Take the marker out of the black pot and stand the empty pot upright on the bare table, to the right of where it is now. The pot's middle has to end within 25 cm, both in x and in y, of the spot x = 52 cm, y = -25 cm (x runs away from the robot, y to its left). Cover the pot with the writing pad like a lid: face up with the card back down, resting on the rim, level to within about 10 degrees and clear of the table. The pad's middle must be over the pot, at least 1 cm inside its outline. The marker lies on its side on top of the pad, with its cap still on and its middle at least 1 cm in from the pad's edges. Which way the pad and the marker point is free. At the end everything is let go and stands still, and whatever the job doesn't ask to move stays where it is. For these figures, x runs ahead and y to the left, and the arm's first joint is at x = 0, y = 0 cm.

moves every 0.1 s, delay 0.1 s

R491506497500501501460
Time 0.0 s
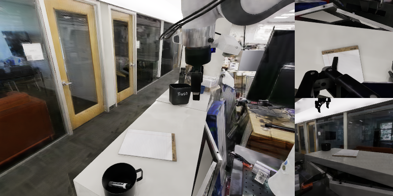C523 R549549371519597514469519407089e652470332

R483511494499502501460
R471519489499503503460
R461524486498504504467
R458525484498504504477
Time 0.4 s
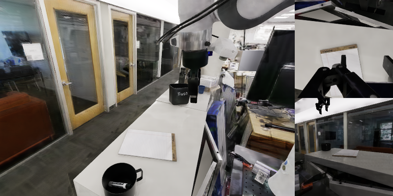C523 R546552370518597514468519407061e649470333

R456525484497504504487
R454523483497505504500
R452522483497505504500
R451523483497505504500
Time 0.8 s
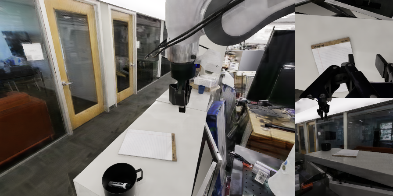C523 R536560366515598512465517408042e641469336

R450523482496505504500
R450524483496505504500
R450524483496505504500
R450524483497505504500
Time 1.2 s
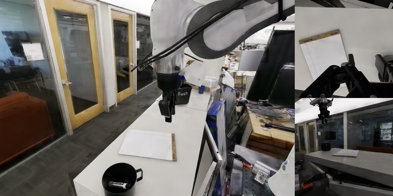C523 R524568361512599509461513409042e631470340

R450524483497505504500
R450524483498505504500
R449524485498505504500
R450524486499505504500
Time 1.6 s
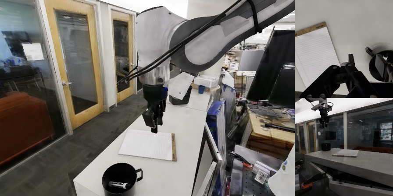C523 R513576356509599505457508410042e621472345

R449524486499505504500
R449525486499505504500
R449525486498505504500
R451524487498504504500
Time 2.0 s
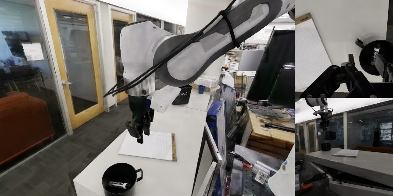C523 R501584352506600503453505412042e610476348

R454521488499504504500
R459518490499504503500
R464514491500503503500
R470510494500503503500
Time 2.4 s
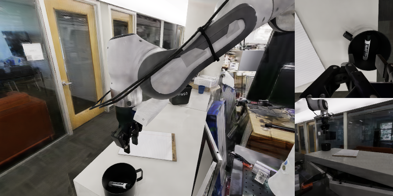C523 R491591348503600500450502413042e601481351

R474507496500503502500
R477505497501502502500
R479504498501502502500
R481504498501502502500
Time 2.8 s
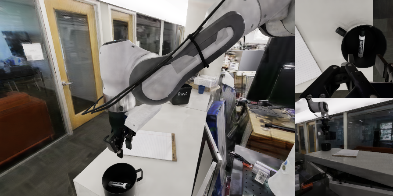C523 R486594346502600499449501414042e596484352

R482504498501502502500
R482505498501502502500
R483504499501502502500
R485502500
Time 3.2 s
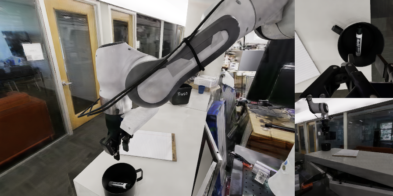C523 R484595345502600499448500414042e594486352

R487501501
R489499501
R490499501
R490499501
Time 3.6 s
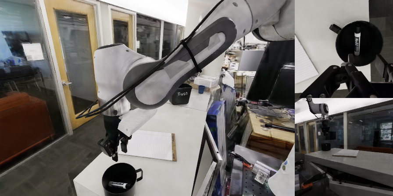C523 R483596344502600498448500415042e593487352

R491499502
R492499501
R495500501
R497500501
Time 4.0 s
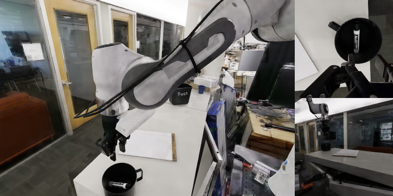C523 R481595345501600499447500415042e593487352

hold
hold
hold
hold
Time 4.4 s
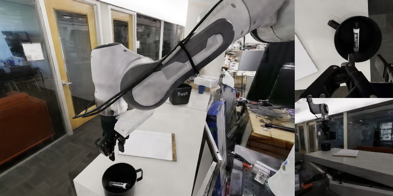C523 R480596345500600500447500415042e592488352

hold
R502508498498498496490
R504517497496497493490
R507530495492495487492
R509538494489493481500
R508544492487492480500
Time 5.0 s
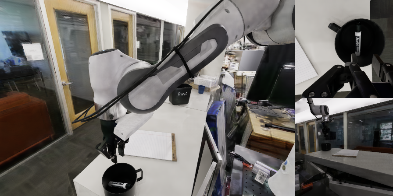C523 R481601345506600498448502414032e589491353

R505546490486493481500
R501547490488495486500
R499545491491496491500
R499543491493497495500
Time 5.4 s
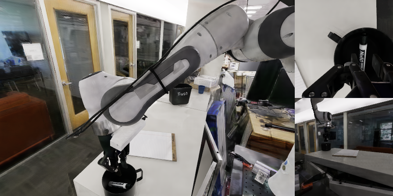C523 R483616344522597491453503412032e579502356

R500540493495497497500
R499532495496498498500
R497526497497498500500
R496519498498498500500
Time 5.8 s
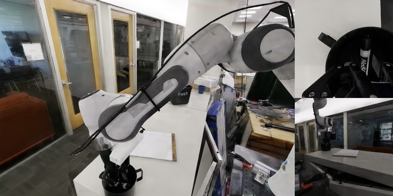C523 R484629343527596488453502412032e574510357

R496515499498498501500
R496508499498498501500
R496503500498497501500
R497499500498497501500
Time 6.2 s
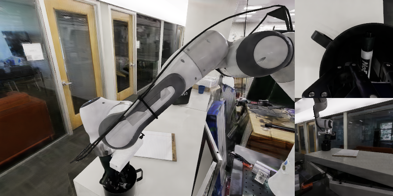C523 R484634342527596487453501412032e572513358

R497498500499497501500
R498498500
R498498500
R499498500499498500468
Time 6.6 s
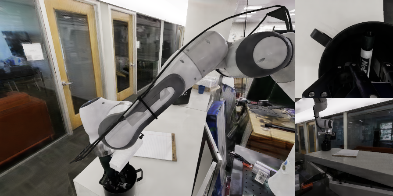C523 R484634342526596487454501411032e572514358

R499499500499499500468
R500499500499500500471
R501500499499500500482
R501500499499500500484
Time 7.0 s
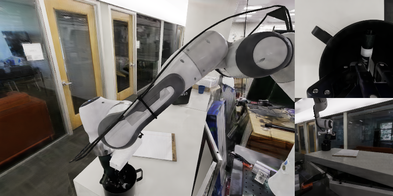C523 R483634343526596487455500411017e572514358

R501500499499501500484
R501500499499501500484
hold
hold
hold
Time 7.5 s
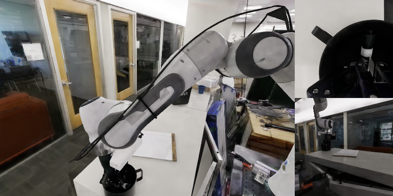C523 R483634343526596487455500411017e572514358

hold
R501489499
R502478499
R503463500
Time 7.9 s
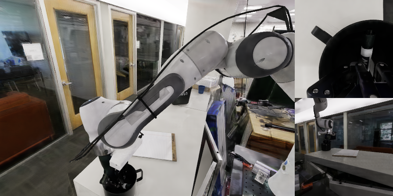C523 R483634342526596486455500411017e572513357

R505451500
R507441500
R509436500
R510440500500499497490
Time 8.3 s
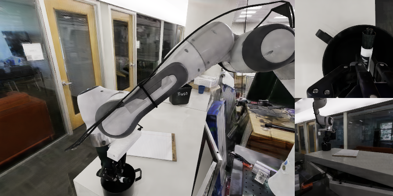C523 R481623342524596486454498411017e575509357

R509445501500499497490
R509463501500499497490
R509478501
R509489501
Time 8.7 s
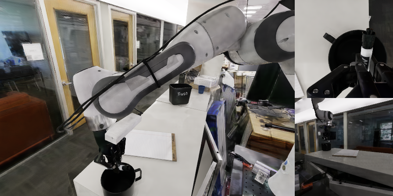C523 R481609342524596487454499411017e578504356

R509494500500499497490
R508494500
R508494500
R506494501
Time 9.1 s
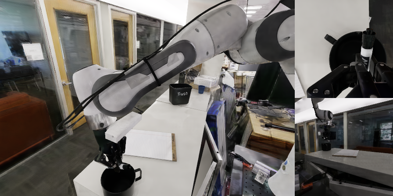C523 R482609342525596487455499411017e578503356

R504494502
R502495502
R501497502
hold
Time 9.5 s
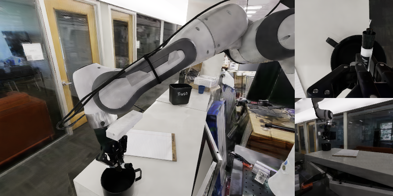C523 R483607342526595486455499411017e579503356

hold
hold
hold
hold
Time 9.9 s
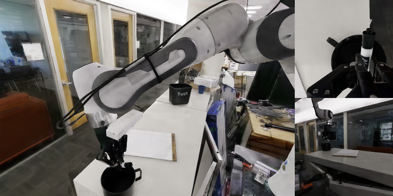C523 R483607342526595486455500411017e579502356

hold
hold
R510501504502501503490
R520501508503501506490
R532501514505501511490
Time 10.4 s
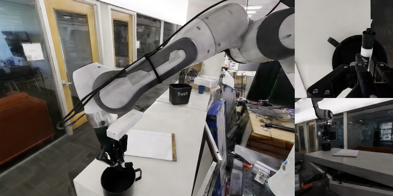C523 R484607343526596487455500411017e580501356

R543500519507501514490
R550498521508500515490
R556497521508500515490
R558497521509500516490
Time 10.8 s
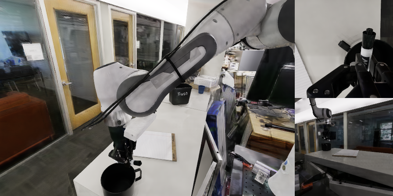C523 R492608348515598492455500411017e590491356

R559497521509500517490
R546497516507500513490
R545500516506500513490
R543503518507500514490
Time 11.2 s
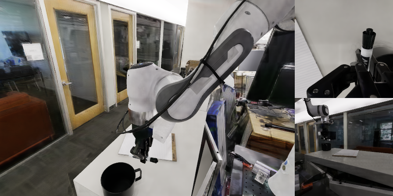C523 R505608353503600499455500411017e604480352

R545507521507500515490
R544517521507500513490
R539525518506501512490
R533531515504501511490
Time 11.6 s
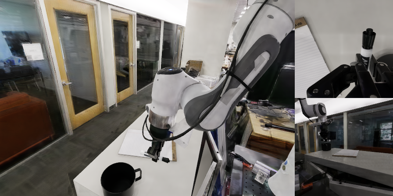C523 R516612358492600505456501410017e612475350

R523538510502502508490
R515542506501503506490
R507543503499503505490
R500536499498503504490
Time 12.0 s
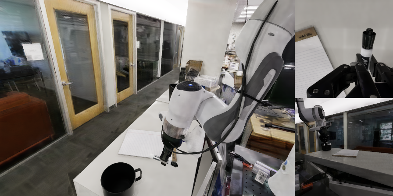C523 R524622362487599510457503410017e612476351

R498533497497502503490
R496528497498502503490
R494525497498502503490
R492522498499503503490
